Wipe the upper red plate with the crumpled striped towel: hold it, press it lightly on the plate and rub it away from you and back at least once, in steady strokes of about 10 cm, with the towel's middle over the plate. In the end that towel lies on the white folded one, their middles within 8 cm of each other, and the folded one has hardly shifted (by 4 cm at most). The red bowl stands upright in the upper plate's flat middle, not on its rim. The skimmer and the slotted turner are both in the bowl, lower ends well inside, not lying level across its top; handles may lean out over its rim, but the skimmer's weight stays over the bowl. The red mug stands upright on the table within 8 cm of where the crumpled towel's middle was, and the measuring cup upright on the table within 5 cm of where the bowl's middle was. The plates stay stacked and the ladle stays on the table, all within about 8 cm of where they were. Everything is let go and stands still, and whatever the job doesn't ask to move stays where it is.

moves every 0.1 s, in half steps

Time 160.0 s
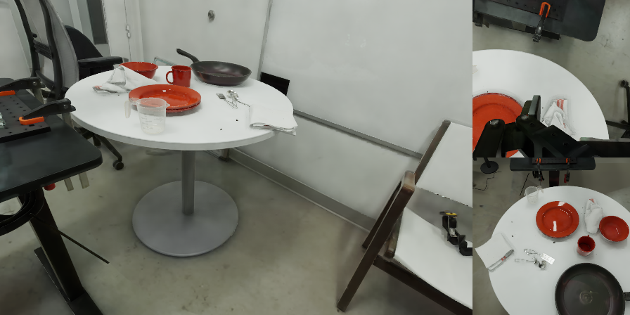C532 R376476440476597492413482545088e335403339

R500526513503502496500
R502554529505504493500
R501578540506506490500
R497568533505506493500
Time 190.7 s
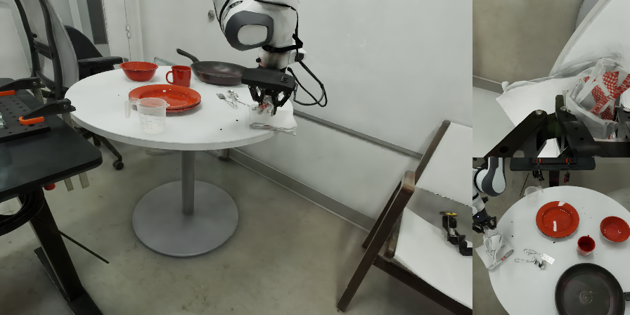C532 R529579436511595528406501533034e427461378

R502526521
R502526521
R502522521503496501540
R502518521501496502540
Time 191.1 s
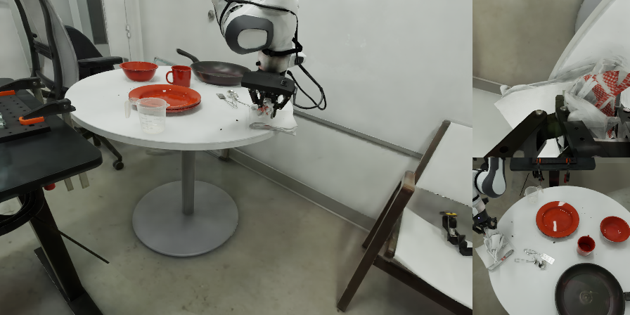C532 R529581436510595528406500533038e427463378

R502514521501496502540
R502512521501496502540
R500510521501496502537
R497510520501496502528
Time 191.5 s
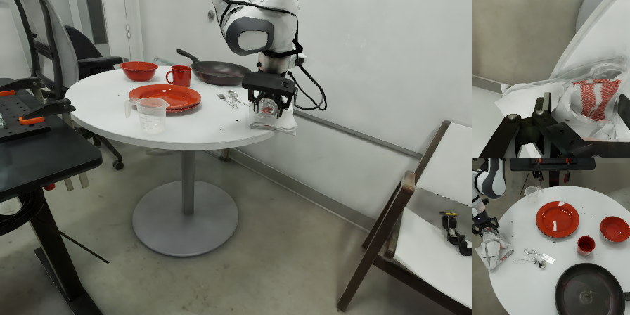C532 R530581437511595529405501532073e427464378

R496510518501496502519
R497508511499498503510
R499504503
hold
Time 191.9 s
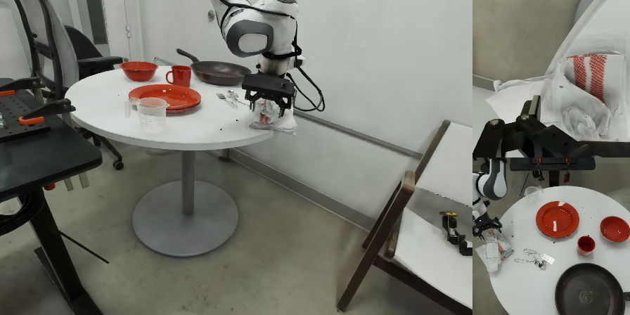C532 R530583439509595529405500531088e428466379

R500498496
R500498496
R498500496
R498500496
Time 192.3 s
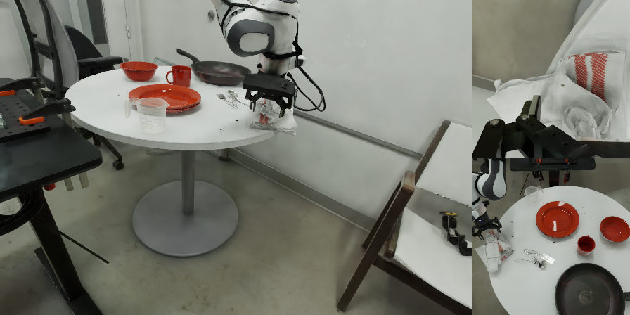C532 R530582439509595529405500531088e428466379

R498500496
R498500496
R498500496
R498500496
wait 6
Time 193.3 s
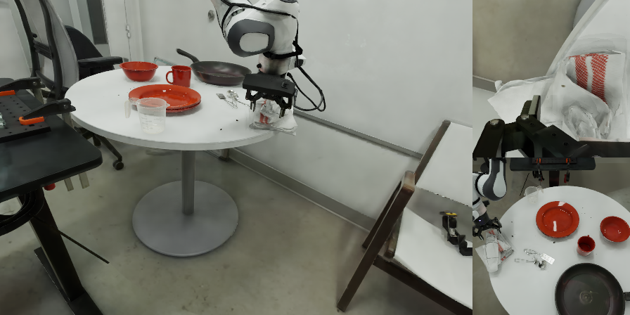C532 R530582439509595529405500531088e427465379

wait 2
R497452499
R497404499
R496358500
R490328499
R462360518497500504495
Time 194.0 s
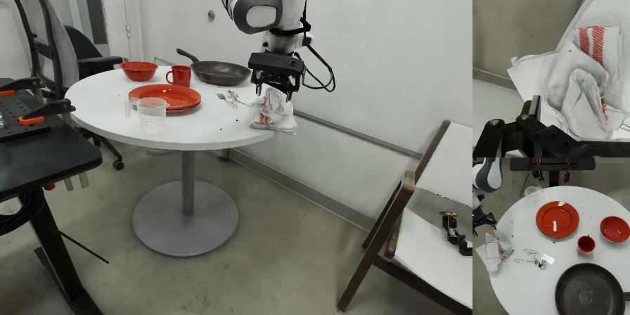C532 R533566440511595529405501532088e426457379

R437404539494500506495
R419450557492502507500
R411482571492502507500
R413494574491502505500
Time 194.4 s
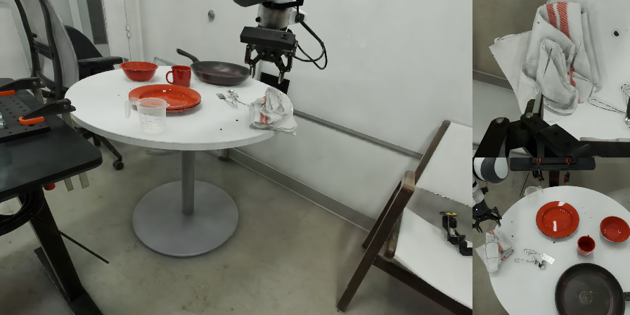C532 R524557448508596526406499533083e421448381

R418494572492502502500e464456547
R440490548493502499500
R446488547495502498493
R443484551496504497493
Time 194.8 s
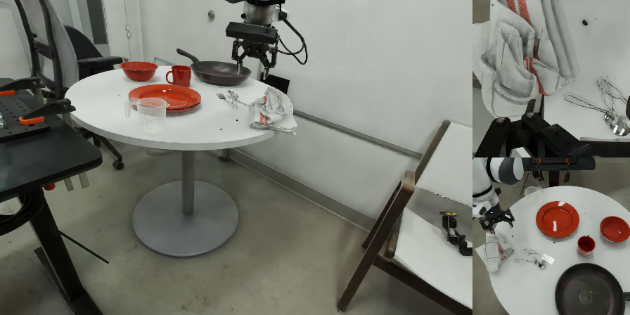C532 R514557458506598521406498533079e418444387

R439486560497504499494
R450488550
R447490554496504497500
R445492555495504498500
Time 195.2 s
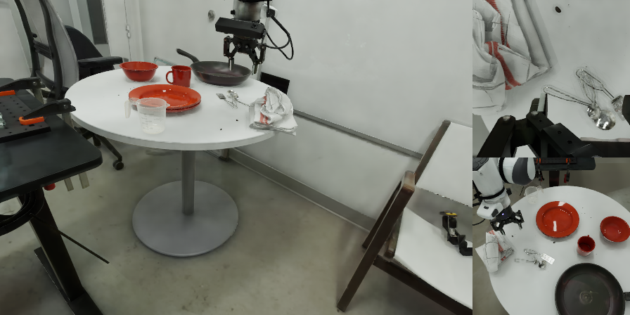C532 R506557466505598519406497535076e415442392

R440494562495504498500
R450494550495502498500
R448498551495502498492
R446500552495502498492
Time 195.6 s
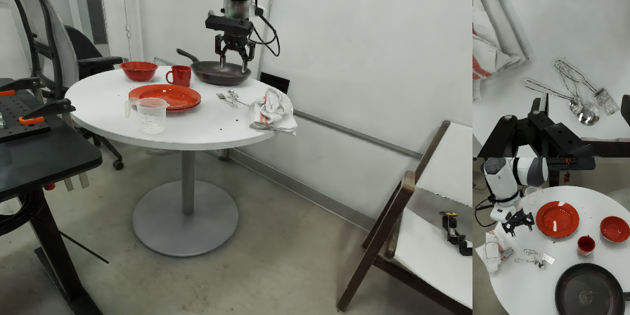C532 R498557475504598517407498536071e412442397

R439502560493502499494
R449500548495502498500
R446502552493502499500
R444504553493502499500
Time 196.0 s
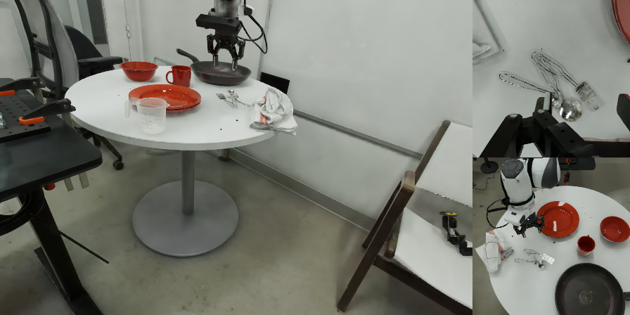C532 R490558484504599514407499537068e409442402

R439508560492502502500
R451506549494502501500
R453508555494502501493
R453510560494502501493
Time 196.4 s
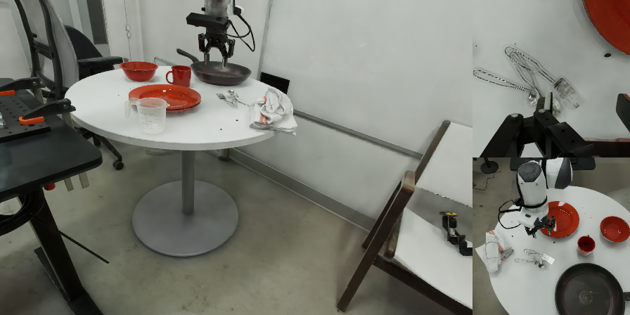C532 R481559491503599511408499539063e406442407

R449512569494502501494
R461512562
R461514567494502501500
R460518569494502501500
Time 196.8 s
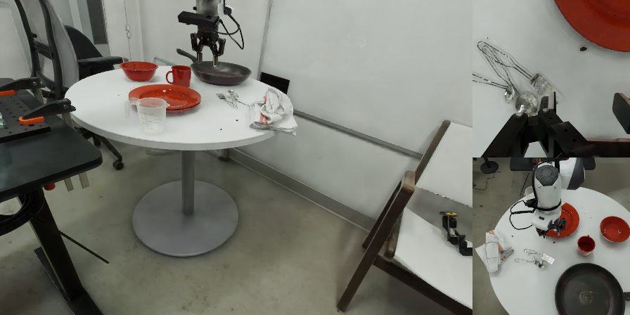C532 R472560499502600508408499540060e403443411

R455520577494502501500
R465518566
R461518571496502500492
R460518574494502501492
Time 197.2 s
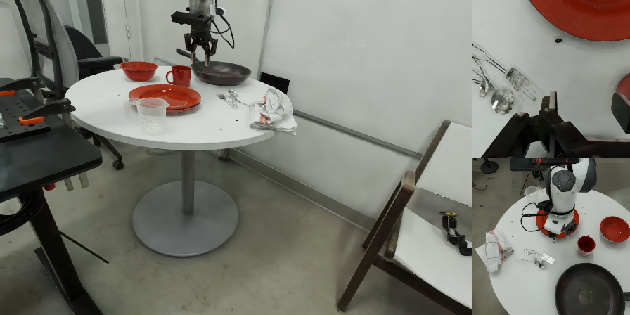C532 R465562508501600505409499541055e400446417

R456518578494502501494
R465516569
R469518565496500500500
R476516556
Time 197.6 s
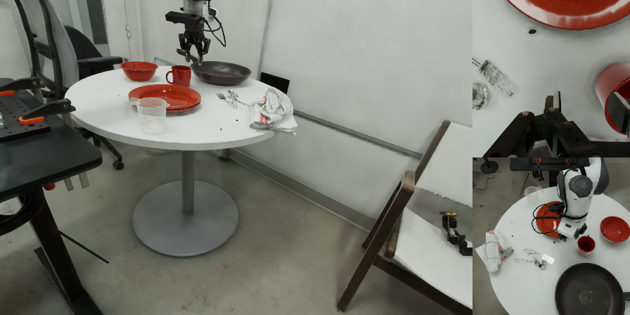C532 R457564516500600502409500541052e398451422

R480516552496502500500
R483514548
R487512543
R489512538
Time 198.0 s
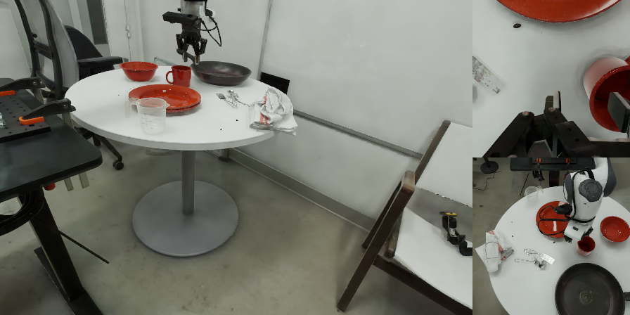C532 R454565520500600500409500542052e396455425

R491510534
R492510532
R491508530498500501500
R491508530
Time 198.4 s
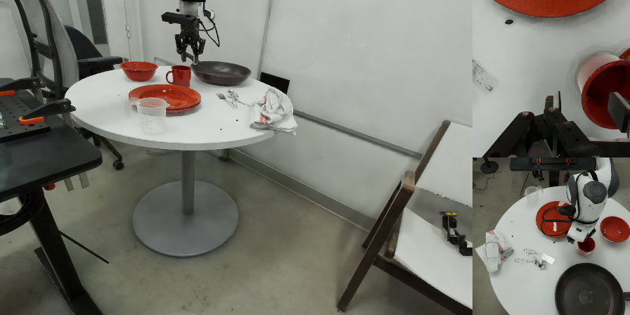C532 R452565523500600500410500543052e395457426

R495508528
R497508524
R502506520
R501506515
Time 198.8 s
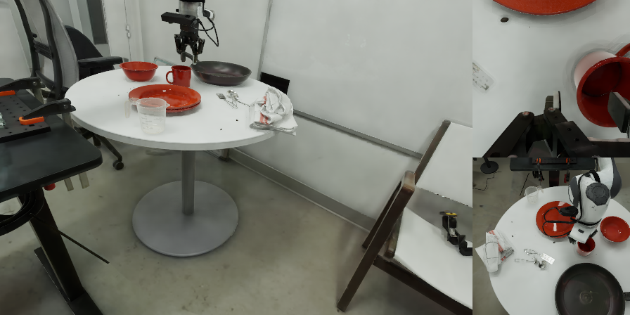C532 R451566524499600499410500543052e395459427

R501504515
R500504513
R500504513
R501504511
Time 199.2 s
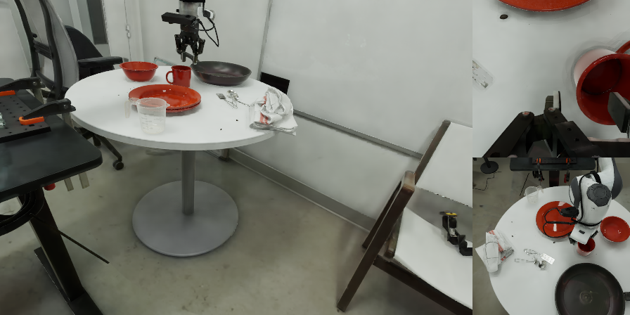C532 R451566525500600499410500543052e395460427

R501504506
hold
hold
hold
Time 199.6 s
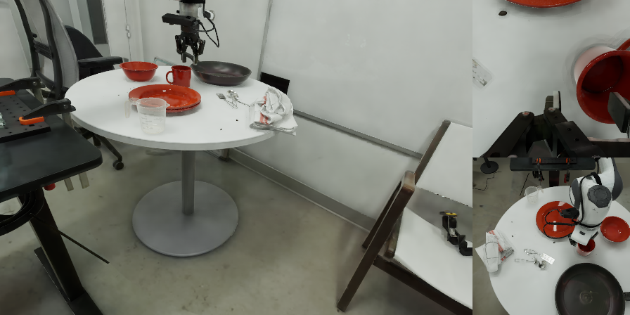C532 R452567526500600499410500543052e395462428

R497496499
R497498499
R496498497
R496498497
R496498497
R496498497
R496498497
R498526496
R499552494
R499564494
R501568497
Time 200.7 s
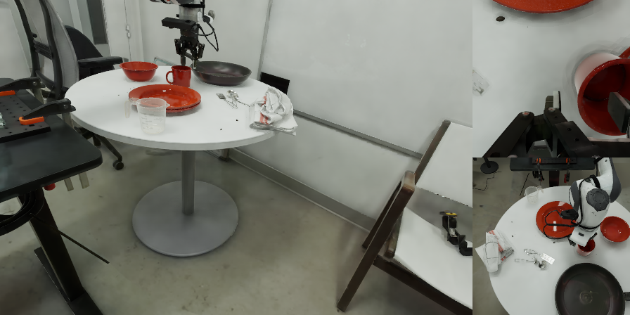C532 R451572524499600497410500543052e395464428

R505556504
R508542511
R510528515505500497500
R511520517505500497500
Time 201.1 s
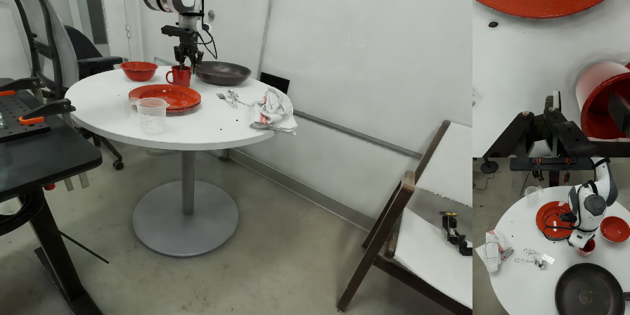C532 R450577523498600497410500543052e395467429

R511514517507500496460
R511510517505498497460
R510508515505498497460
R510508515505500497460
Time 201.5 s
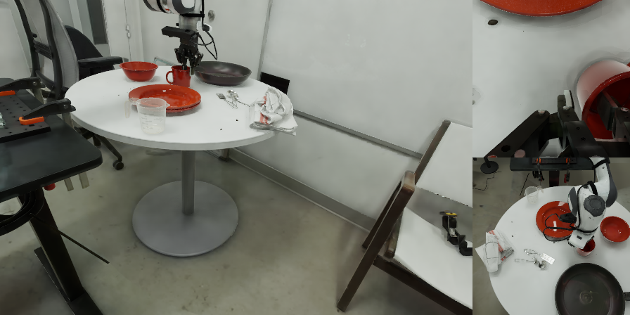C532 R451578524499600497410500543026e395468429

R509508513505500497470
R508508511505500497479
R507508508504500498489
R504508503502500499495
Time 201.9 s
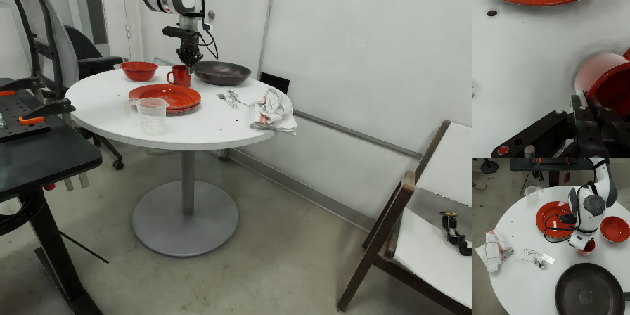C532 R452577526500600500410500543005e395468429

R501512497500500500495
R501512497
R500512496
R500512496
R500512496
R500512496
R500492496
R497474495
R486442491
R476410486
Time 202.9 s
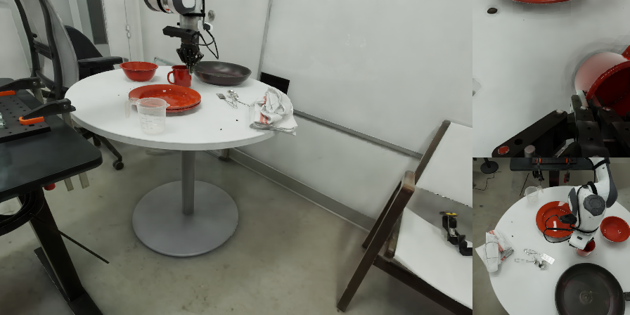C532 R452577526500600500410500543004e395467429

R459380479
R443360470
R445382466
R451414465
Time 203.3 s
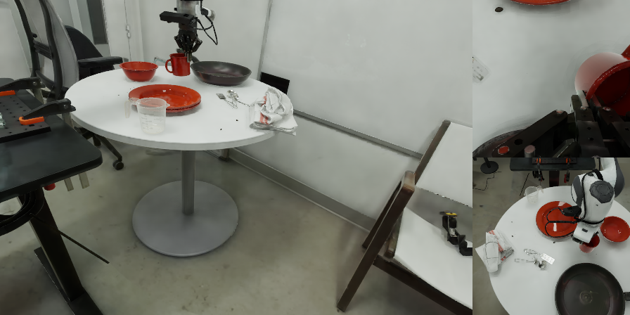C532 R450565527501600502409501541004e394458428

R460448465496502505496
R467470468496504505496
R471476472496504505496
R476474477
